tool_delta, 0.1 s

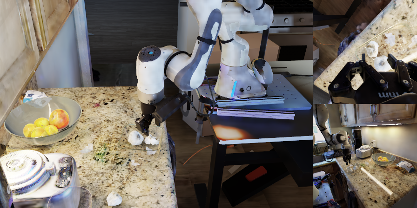R -16 703 992, 3 97 24, -67 20 -72, 59. Camera 796, 0 51 86, 100 0 0

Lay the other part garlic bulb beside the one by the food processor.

R498506538501500499501
